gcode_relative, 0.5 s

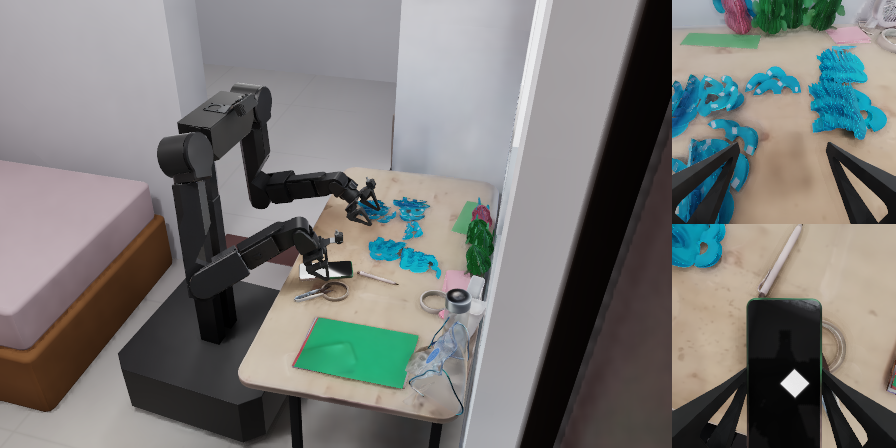R 387 -114 53, 41 17 -90, 40 -92 0, 78. L 438 227 53, 78 -1 -63, 0 -100 1, 99. Camera 909 -1467 1216, -28 78 -56, 94 34 0

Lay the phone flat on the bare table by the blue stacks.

T1 G91 G1 X-16.5 Y60.0 Z-2.1 A-0.2 B0.2 C8.3 S71.6
